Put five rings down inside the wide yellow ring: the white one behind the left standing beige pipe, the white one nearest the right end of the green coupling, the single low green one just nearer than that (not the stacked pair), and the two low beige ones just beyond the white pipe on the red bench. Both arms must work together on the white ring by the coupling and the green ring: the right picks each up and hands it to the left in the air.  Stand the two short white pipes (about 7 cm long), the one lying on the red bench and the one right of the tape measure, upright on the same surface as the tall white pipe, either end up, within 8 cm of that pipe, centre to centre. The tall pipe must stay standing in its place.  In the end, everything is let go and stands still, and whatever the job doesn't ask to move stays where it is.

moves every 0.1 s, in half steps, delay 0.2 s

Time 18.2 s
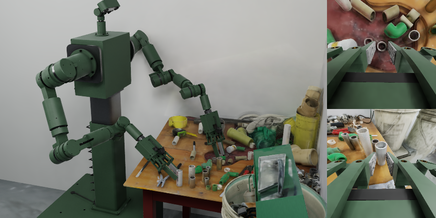C520 R520706606570553452443500418026e408667593 L576717679528591469425500434031e510637770

R500500500500500500504
hold
R500500500500500500516 L500500500499500498485
R500500500500500500516 L500500500499500498485
R500500500500500500514 L498502501500500500490
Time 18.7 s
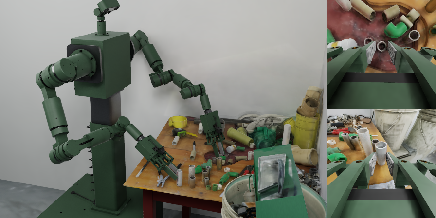C520 R520706606570553452443500418028e408667593 L576717679528591468425500434028e510637770

R500500500500500500505 L500500500500500500495
L500500500500500500495
L500500500500500500495
L500500500500500500504
R491488505 L498488501
R483476511 L497476503
R475462520 L497458503
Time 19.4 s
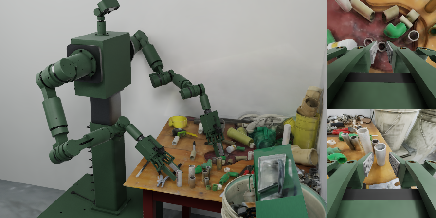C520 R519704606570553452443500418040e408667594 L575716680528591469425500434023e510638771

R468452524 L496446506
R470456551520500501500 L485440529495490498500
R474462575537502502500 L476438551492482495500
R491484586548506504500 L465458579489472493500
R507504595558508509500 L457468598487462494500e457592569
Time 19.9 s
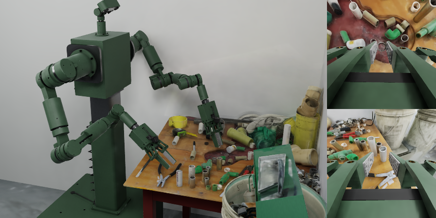C520 R511693617569560459442511419040e410669599 L572702686532589468430500429023e508647777

R510506598560508512500 L451484605488460496500e448582563
R508506599559508515500 L451494607488460496500
R508506599557510518500 L449500608489460500500
R509506603559510521500 L448504610490458502500
R510504605557512522500 L451504607492458503500
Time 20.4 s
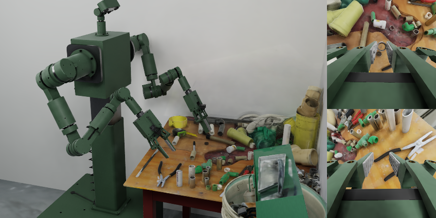C520 R512696644557582494432543441040e418672615 L560696716548584474462493408023e494667792

R509502607556516525500e537496580 L450504609493458505500e422536520
R509500607551518530500e542488582 L449502608496458506500e422528509
R509500607548518534500 L447504606498456507500
R510500609546522534500 L449502608499456509500
R506500606545524537500 L450502609502456510500
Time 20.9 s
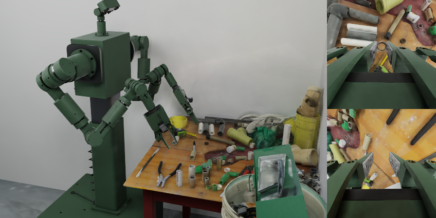C520 R515697674535588532413543476040e428670634 L547696747552585492504488401023e477676797

R506504606541526538500 L450500609504456511500e458502483
R509508603539530537500 L451498605505456513500e463498479
R507512595534528535500 L454498597507458512500
R505516585529528532500 L460496589508462510500
R503512556518520521500e500498506 L473496561505474507500
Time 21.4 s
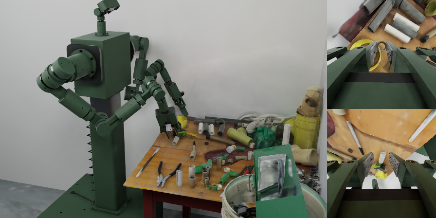C520 R517700701518580557402512514040e435665647 L533696776541590516545495411023e468677796

R500510536511512513500e502502489 L484496538504482505500e485494482
R501508515505506507500 L493498517501492502500e483496483
hold
hold
hold
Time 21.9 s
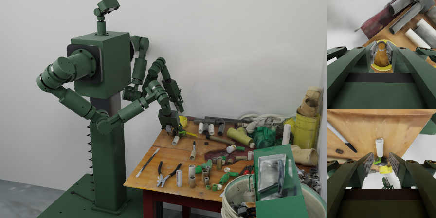C520 R517702710515576564403498525040e435664650 L529696786534591524558499418023e465677794

hold
R503512503499500503500 L500520500
R505526509 L500540500
R507538514496498501500 L498554501
R508546516495496504500e512494485 L498562501
R505538515e510498481 L496556501
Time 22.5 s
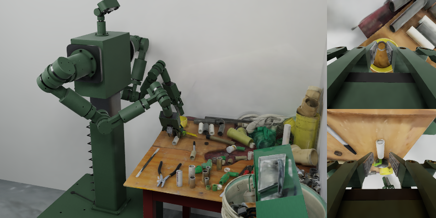C520 R518707712514577562403497525040e436663649 L529703786535591523558499418023e461678797

R503530509 L496546501
R501522508 L498532501
R501518508 L499522503
R499510504 L499512503
Re498504488 Le494498494
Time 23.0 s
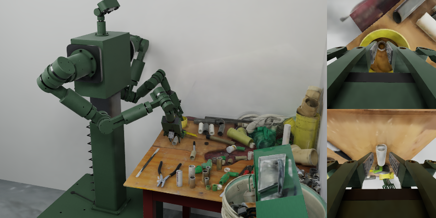C520 R520714715512578562403496524040e437663648 L529714786535591523558499418023e454679803

Re500502487 Le495498491
hold
hold
hold
hold
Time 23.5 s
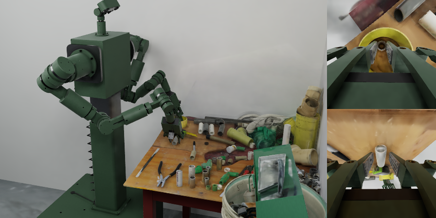C520 R519715716512578562403496524040e437663647 L529714786534591523558499418023e453679803

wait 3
R500500500500500500478 L500500500500500500514
R500500500500500500478 L500500500500500500511
R500500500500500500484 L500500500500500500508
R500500500500500500494
R500500500500500500494
R500500500500500500494
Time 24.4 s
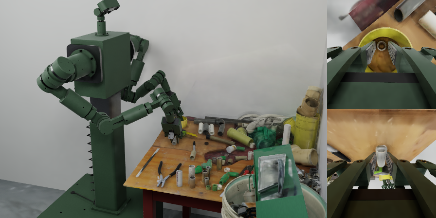C520 R519715716512578562403496524024e437663647 L529714786534591523558499418032e453679802

R500488500500500500504 L500484500
R500476500 L500468500
R503458501 L503442497
R502442499 L503420497
R504440469485492493500e531480474 L526434454492520490500
R505444439472482487500e546468462 L547454413484542480500
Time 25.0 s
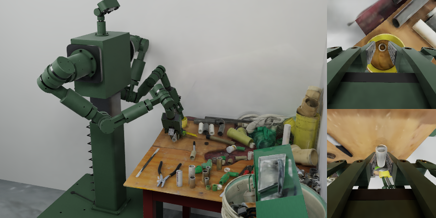C520 R519706715512578562403496524024e440660645 L528703786534591524558500418032e458679800

R512464410460474483500 L553478400486550478500
R513480395450470480500 L557494392490552478500
R514488393449470478500 L553500398495550481500e498506524
R514494391449468478500 L555500393496550482500e507504519
R513498393450468480500 L554502396499548485500
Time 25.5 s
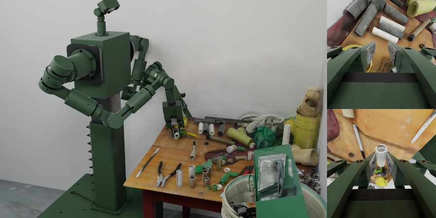C520 R522697691515594530402517496024e449653637 L544696758556583492513482402032e465679802

R513498389448468480500 L558500394503548486500
R513498389448468480500 L558498394507546491500
R511498390448468480500 L558498394509544495500
R510498392450468480500 L558498396512544498500
R512498392448468480500 L559498394517544500500
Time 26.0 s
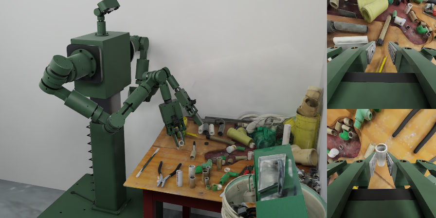C520 R525697661531594489413523456024e450651625 L558697728554578469466487407032e479675801

R509496390448470480500 L561504393518542504500e593434434
R509494390448470480500 L559510394519540506500e591420429
R508496397453470483500e453514423 L552516403519536510500
R508496406456472484500e449512423 L550522414519532512500
R503498433468482488500 L536514440513522508500
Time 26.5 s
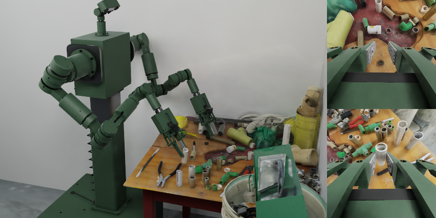C520 R529694632556573461435509424024e443654608 L573701700535587465432498427032e501660787

R501500455481490494500 L522506462508512505500
R501500480492494496500 L510506481503506503500
R499500496 L503498497
hold
hold
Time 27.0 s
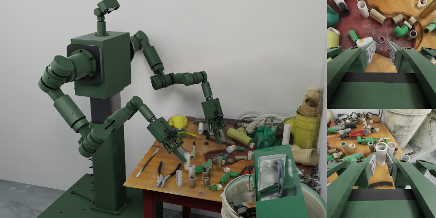C520 R530694622564563456444500417024e436655597 L578704690527591468424500435032e511644777

hold
R498514501 L509510490
R498526501 L517522481
R496536501 L524534472500498500500
R494542502 L532544465
R496532499 L521538475
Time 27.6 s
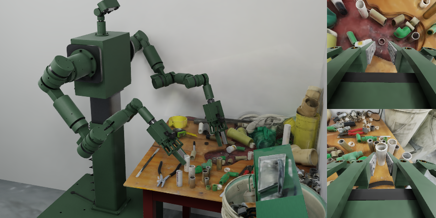C520 R529699623565563456444500417024e435656597 L582709686528590468424500435032e512640775

R497520499 L509530490
R500516500 L505526496
R500514500 L503520497
R500508500 L501510497
hold
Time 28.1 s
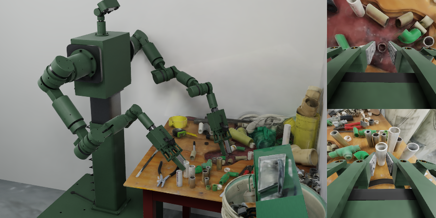C520 R529705623564563456444500417024e433657598 L585718683528591468424500434032e513632770

hold
hold
R500500500500502500517 L500500500500498500484
R500500500500502500517 L500500500500498500484
R500500500500500500514 L498500501500500500490
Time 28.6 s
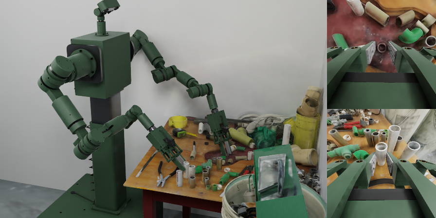C520 R529705622564563456443500418026e433658598 L585718683528591468425500434027e513631769

L498500501500500500495
L500502500500500500495
L500500500500500500495
L500500500500500500505
R497494503 L499488503
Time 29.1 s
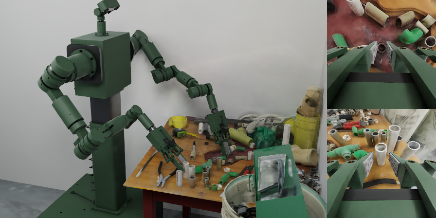C520 R529705622564563456443500418039e433658598 L585718683528591468425500434022e513632769

R493486505 L497474503
R488478509 L495456504
R485472512 L495440508
R482468515 L479436535500486500500
R480464516 L465438562500472500500
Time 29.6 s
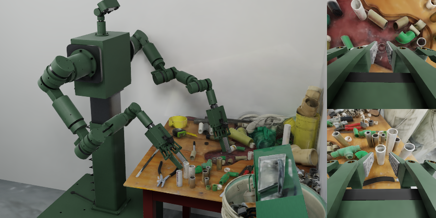C520 R526701624564563455443500418039e434657599 L583708684528591468425500434022e512637772

R485452512501496504500 L450456584498462501500
R490442508503494508500 L440468600498456501500e461578540
R522456484505490515500 L434486607500454500500e453572536
R552474462508484523500 L436496606500454500500
R560484449508484523500 L434500607499452503500
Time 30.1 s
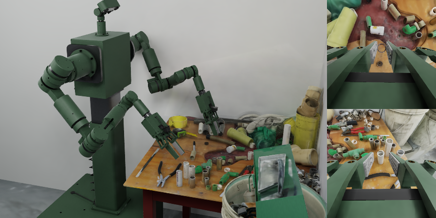C520 R525690625561569461448498415039e437654597 L570697709538591481454500411022e503654780

R560492449510484522500e513466472 L434504607499452503500
R560496449510482522500e513472483 L435504608500452500500
R561498450510482522500 L433502609500452500500
R557502452511482519500 L434502605500454500500
R557506452511482519500 L436504606500452500500
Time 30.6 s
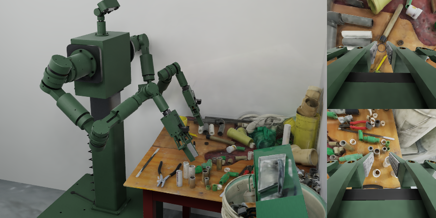C520 R541689612549584477465496407039e442644591 L553696739542591500500500400022e489667786

R550522455511486517500e528480520 L435506608499452503500
R544532463509486512500e526496531 L436506606499454503500
R530538478506488511500 L440506598500456500500
R521532482505494507500 L445506590500460500500e447516513
R515524488504496505500 L460504566500470500500e453510504
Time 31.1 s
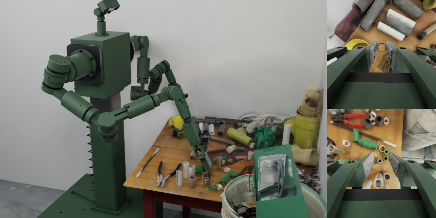C520 R553695602539592492479500402039e449637592 L535697769537591518545500410022e476674791

R508514493 L473506537500482500500
R504506499 L487502517500492500500
L499500503
hold
hold
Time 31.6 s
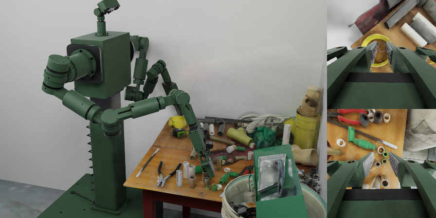C520 R556699600537593494481501402039e452635595 L529698779534591524558500419022e469676794

hold
R509512490 L500504500
R518522479498504501500 L500508500
R525534470499508503500 L500512500
R532544465499510503500 L502518499e475502496
R522538479498506501500 L500522500e471502498
R512532493 L497524499
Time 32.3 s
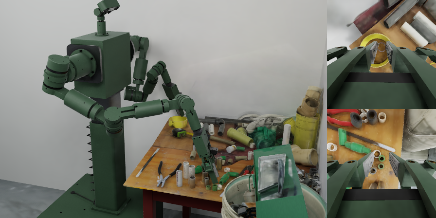C520 R561706594535593492476500403039e454633598 L530700779534591524558500418022e467677795

R509528497 L500524500
R506520498 L499524503
R502510499 L498524501
L498522501
R504502494 L499522503
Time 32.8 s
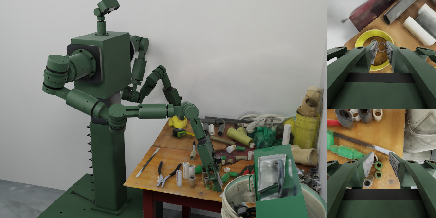C520 R564712593536593491475500403039e458632604 L529707779534591524558500418022e462678797

R510502486 L500520500
R512500485 L500516500
R512498485 L500512500
R506494494 L498510501e487500498
R500492500 L499508503e488498496
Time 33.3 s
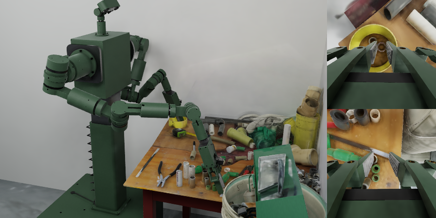C520 R566713590535593491476500403040e459630605 L529712779534591524558500418022e459678799

R496488508 L498508501
R495484515 L500508500
R498490524 L500506500
R499498532 L500506500
R499500520 L500504500
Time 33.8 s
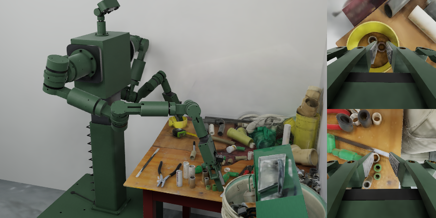C520 R565710593535593491475500403040e459630605 L529714779534591524558500418022e457679799

hold
hold
hold
R506508500
R511514500502496499500
R509516501
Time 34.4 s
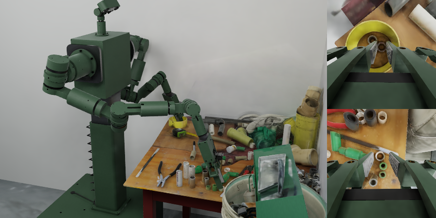C520 R565711595535593491475500403040e459631606 L529714779534591524558500418022e457679799

R504518499
R502510499
hold
hold
hold
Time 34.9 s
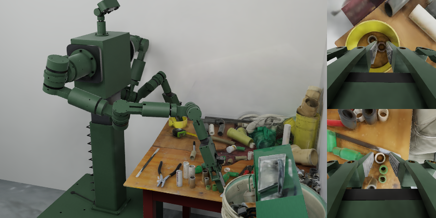C520 R567714595536593492477501403040e460630609 L529714779534591524558500418022e457679800

hold
R500500500500500500480 L500500500498500501514
R500500500500500500480 L500500500498500501510
R500500500500500500486 L500500500500500500508
R500500500500500500494
R500500500500500500494
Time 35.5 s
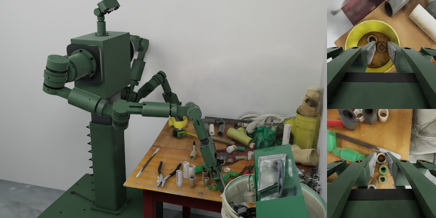C520 R567714595536593492477501403025e460630608 L529714779534591523558500419031e457679799

R500500500500500500494
R500490500500500500504 L500484500
R500482500 L500468500
R500472500 L503442497
R500464500 L503422497
R500450506503500501500 L509434471493526505500
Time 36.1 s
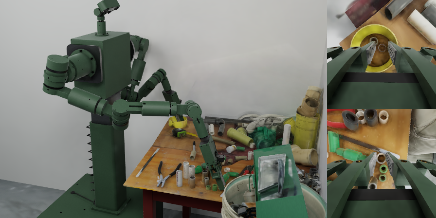C520 R566710596536593492477501403025e460629607 L529707779533591524558500419031e461677796

R496440512506500500500 L515450448487552511500
R490446544518502498500 L519466440483556511500
R485458571529504498500 L517480436479556507500
R481470588535502498500 L516486433477556506500
R479478595540502498500 L518486432472556506500
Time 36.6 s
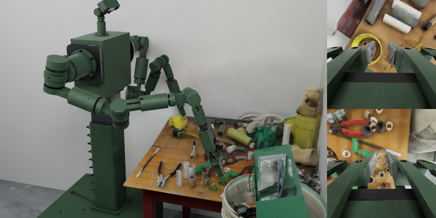C520 R564697605536593504476514404025e458628602 L532695766530595498519492402031e472674790

R479486595540504498500 L516484433470554505500
R478490597540504498500e478548504 L516484433467552503500
R476494598540504498500e476554511 L518484432466552500500
R478494599540504498500 L517482430464550496500
R477492595539502501500 L517484430463548492500
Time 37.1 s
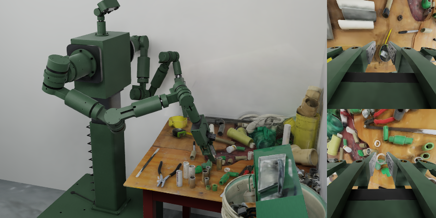C520 R558693632538584538475549417025e452638599 L536691746515589457468464413031e478673791

R477490595540502500500 L518484432462546488500
R478488597540504498500 L518484432460542485500
R475488596538504499500 L516484433459540481500e506502517
R476486598540502498500 L516484433460540476500e508502516
R476484598540502498500 L516484433461538474500
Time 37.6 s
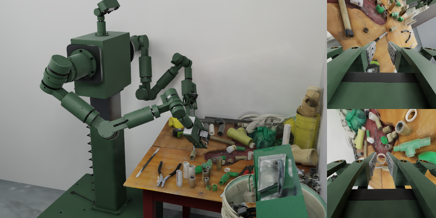C520 R553689659541564565474576441025e444651604 L541686726499565424430445454031e482673796

R477484595538502499500e465552551 L515486435462536471500
R476484594539502501500e465548557 L516486437463536467500
R479486582534502500500 L514488444469532467500
R483490570527502499500 L513488448471526468500
R488492549519502500500 L510492462479518478500
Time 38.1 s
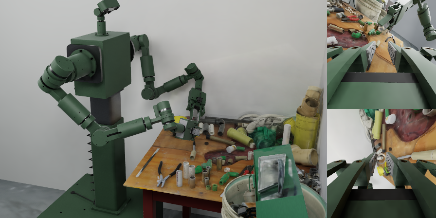C520 R547684684543537583474592473025e436663614 L545682708484537408407463502031e488672800

R492496531513500500500 L507496478488512485500
R497498514506500500500 L503496490495506491500
hold
hold
hold
